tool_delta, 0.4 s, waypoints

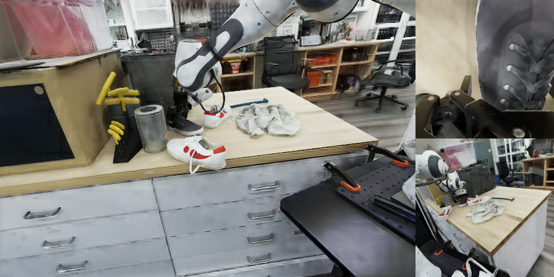R -157 353 837, -27 95 16, -49 0 -87, 88. Camera 384, -3 47 88, 100 7 0

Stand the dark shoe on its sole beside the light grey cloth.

R490497509501496503460
